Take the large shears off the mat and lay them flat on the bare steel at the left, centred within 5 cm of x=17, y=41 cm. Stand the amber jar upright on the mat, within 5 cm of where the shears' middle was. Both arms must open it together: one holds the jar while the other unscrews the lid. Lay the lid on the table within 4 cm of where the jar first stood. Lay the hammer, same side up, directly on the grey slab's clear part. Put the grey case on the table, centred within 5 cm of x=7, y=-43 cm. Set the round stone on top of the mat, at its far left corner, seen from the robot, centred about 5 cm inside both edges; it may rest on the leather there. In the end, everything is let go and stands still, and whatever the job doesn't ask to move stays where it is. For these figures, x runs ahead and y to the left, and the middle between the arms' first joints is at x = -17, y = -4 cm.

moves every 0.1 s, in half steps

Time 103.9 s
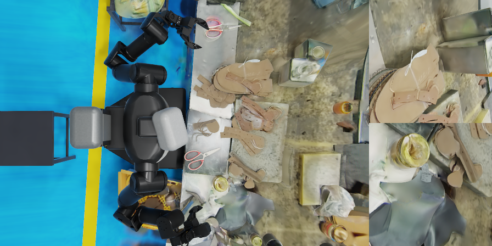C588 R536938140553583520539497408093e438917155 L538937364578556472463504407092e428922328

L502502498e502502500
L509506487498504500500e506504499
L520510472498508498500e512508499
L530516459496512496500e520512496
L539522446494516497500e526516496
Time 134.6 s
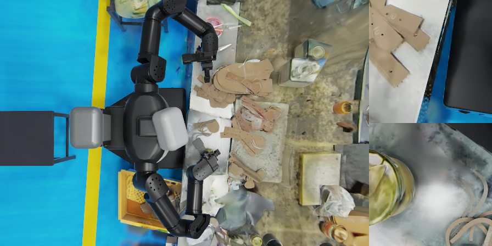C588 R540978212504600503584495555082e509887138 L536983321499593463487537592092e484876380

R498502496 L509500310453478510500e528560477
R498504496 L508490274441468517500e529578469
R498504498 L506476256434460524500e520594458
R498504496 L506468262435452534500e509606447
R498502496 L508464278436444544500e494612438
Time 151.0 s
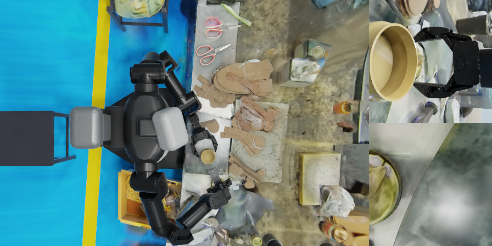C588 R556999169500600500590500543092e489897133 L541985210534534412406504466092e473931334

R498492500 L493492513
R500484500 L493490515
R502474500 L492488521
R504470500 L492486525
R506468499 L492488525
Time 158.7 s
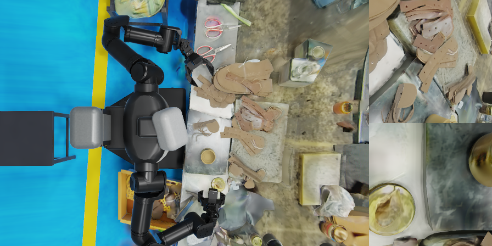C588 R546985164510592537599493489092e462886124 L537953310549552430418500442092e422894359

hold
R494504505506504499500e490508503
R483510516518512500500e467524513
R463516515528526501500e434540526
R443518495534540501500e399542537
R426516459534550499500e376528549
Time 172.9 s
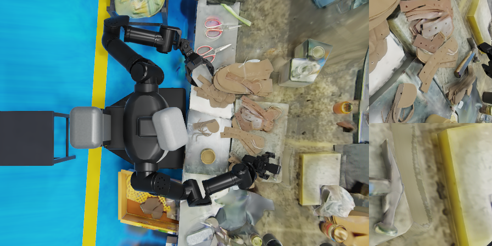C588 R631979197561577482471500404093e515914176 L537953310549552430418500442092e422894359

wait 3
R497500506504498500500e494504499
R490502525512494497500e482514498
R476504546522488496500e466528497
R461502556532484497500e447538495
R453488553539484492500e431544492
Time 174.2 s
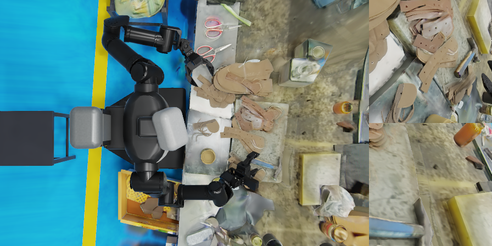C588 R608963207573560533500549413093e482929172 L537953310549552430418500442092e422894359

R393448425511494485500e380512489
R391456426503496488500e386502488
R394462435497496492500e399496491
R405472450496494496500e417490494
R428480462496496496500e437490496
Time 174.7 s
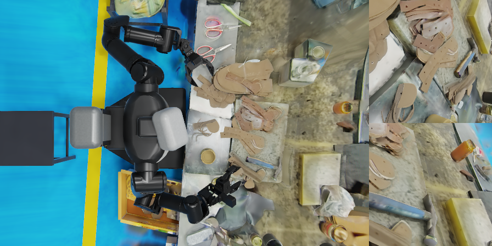C588 R583952192576552538509550414093e458930169 L537953310549552430418500442092e422894359

R456490476e460492498
R479500492e484496499
R494502501
R498502502
R498502502
R498502502
hold
R497510492498500502500e497498494
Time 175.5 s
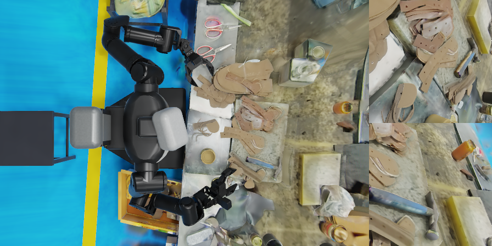C588 R579952189576552538510549413093e452928168 L537953310549552430418500442092e422894359

R490530461494502505500e488492483
R480558415489506507500e475482468
R466582375485508511500e464472455
R448596344479506514500e459462446
R431598319473504516500e456452440
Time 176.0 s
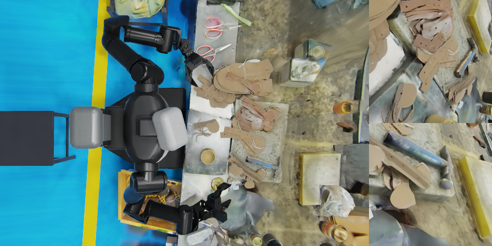C588 R571968161573562528504537407093e446922159 L537953310549552430418500442092e422894359

R412592309470500519500e458444436
R398576306466494521500e462436433
R386560312466488523500e468432435
R384542326468482525500e476432440
R384528346470480529500e483434447
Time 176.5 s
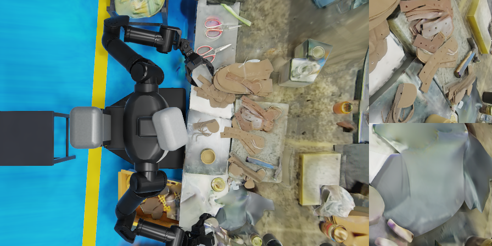C588 R545984115557581515511510401093e438906144 L537953310549552430418500442092e422894359

R394514369474480526500e490440455
R410504396480480524500e495450464
R427500424486486521500e500462474
R458496456491492513500e501476484
R484498481496496504500e501490492
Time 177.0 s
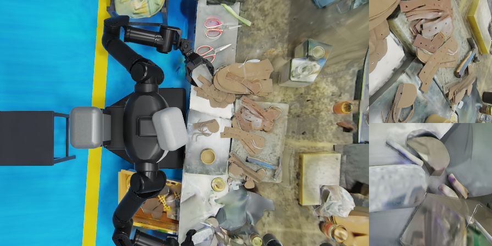C588 R527984096542590510523500403093e436896136 L537953310549552430418500442092e422894359

R497500494
hold
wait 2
R502506500
R504512502500496500500
R508520503500494500500
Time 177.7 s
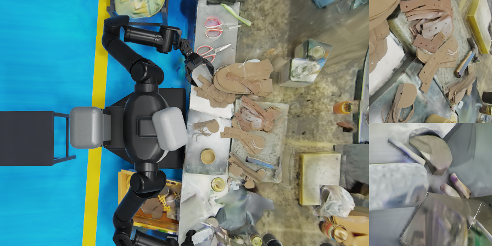C588 R527986095541591510525500403093e437896136 L537953310549552430418500442092e422894359

R510524503500492500500
R508528503500492500500
R506528503
R504530504
R504528502
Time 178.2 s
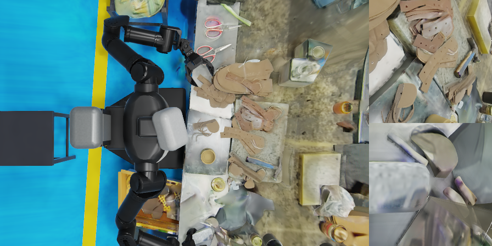C588 R529993096541591512529500404093e441898135 L537953310549552430418500442092e422894359

R502526502
R502524502
R502518502
R502512502
R504506502
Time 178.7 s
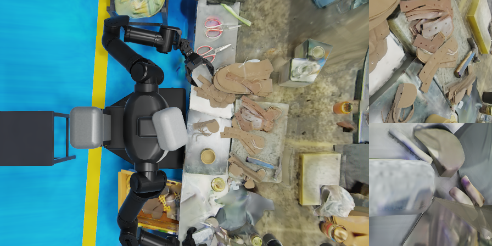C588 R529997096541591512529500404093e442900136 L537953310549552430418500442092e422894359

hold
R502502500500498500460
R502500500500498500460
R502500500500500500460
R502500502500500500460
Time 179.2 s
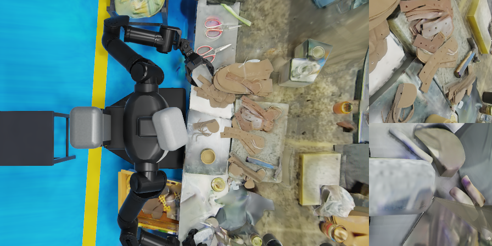C588 R529997096540591512529500404067e443900136 L537953310549552430418500442092e422894359

R502500502500500500460
R502500502502500500460
R500500500500500500460
R498494500
R498488500
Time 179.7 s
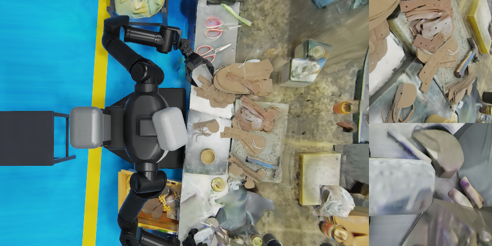C588 R529997096540591512529500404067e442899136 L537953310549552430418500442092e422894359

R496478498
R496472500
R496470500
R494470501
R494470501
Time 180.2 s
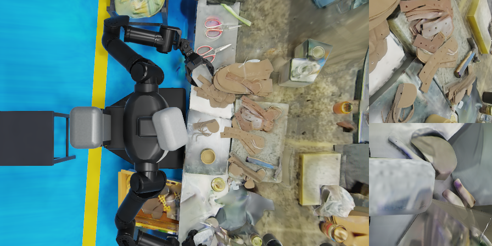C588 R528990096540591512529500404067e439897135 L537953310549552430418500442092e422894359

R494470501
R496470498
R494472499
R496470500
R494470501
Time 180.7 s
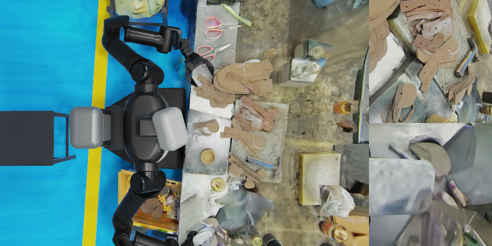C588 R527983097540591512529500404067e437894135 L537953310549552430418500442092e422894359

R496476498
R496482498
R498490500
hold
hold
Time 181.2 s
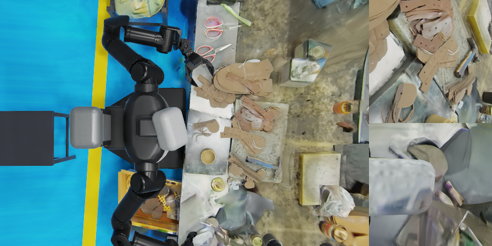C588 R527980097540591512529499404067e435894135 L537953310549552430418500442092e422894359

hold
R501504516502492500490e498504502
R509514557502474498490e497514510
R518526611502452498490e496530520
R517532663504434500490e497542530
R509530690504422498490e497548536
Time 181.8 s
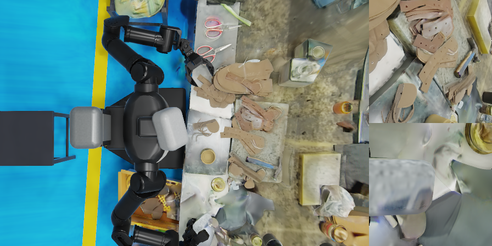C588 R529985122533590528565500424067e434899140 L537953310549552430418500442092e422894359

R498526695502418498490e497548538
R486520676500426500490e501544536
R487512640500440500490e505536530
R492506583500464500490e504522520
R499502534500486498490e503510508
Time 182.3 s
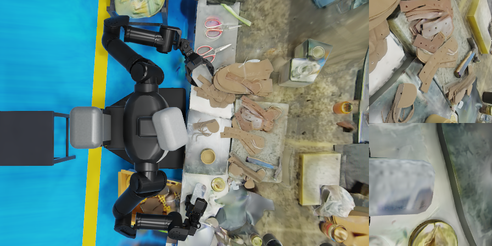C588 R525989155514591540594500465067e434908147 L537953310549552430418500442092e422894359

R503500508
hold
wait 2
R500506502
R500510502
R500518500
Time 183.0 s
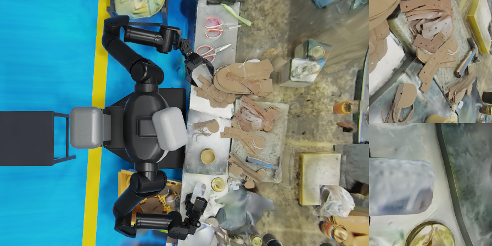C588 R525990156515591540594500466067e435908147 L537953310549552430418500442092e422894359

R502522500
R500526500
R500526500
R500522500
R502520500
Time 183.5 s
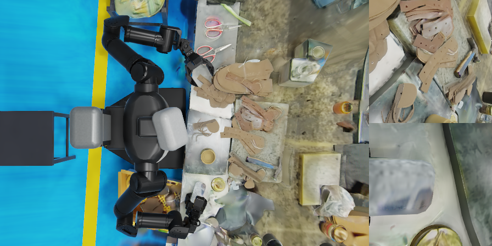C588 R525996156515591540594500466067e436909148 L537953310549552430418500442092e422894359

R502514500
R500508500
hold
hold
R502502500500500500527
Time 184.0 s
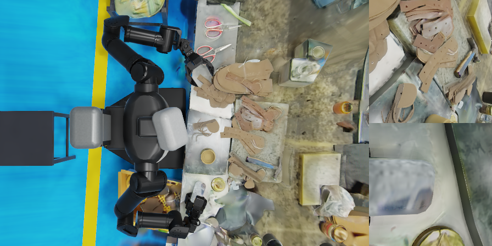C588 R525997156515591540594500466068e436910148 L537953310549552430418500442092e422894359

R502502500500500500527
R500500500500500500524
R500500500500500500512
hold
hold
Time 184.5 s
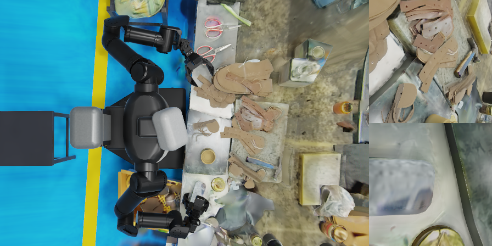C588 R525997156515591540594500466093e436910148 L537953310549552430418500442092e422894359

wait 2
R500494500
R500488500
R500480500
R498474498
R500472498
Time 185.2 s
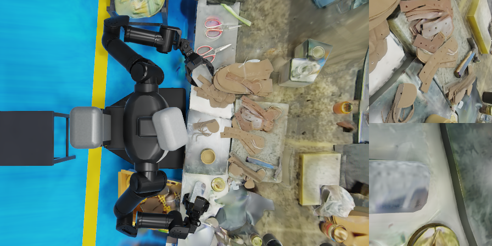C588 R526993156515590540594500466093e436909148 L537953310549552430418500442092e422894359

R500472498
R498472498
R498472498
R498476498
R500482500
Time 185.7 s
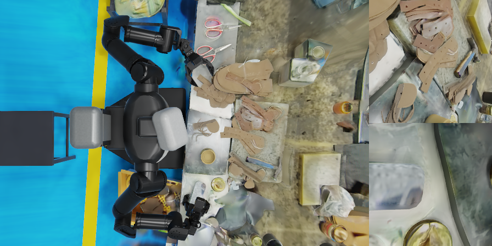C588 R526987156515591540594500466093e434908147 L537953310549552430418500442092e422894359

R498492500
hold
hold
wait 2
R502498496498500500500e502500498
R511498491496494496500e508502497
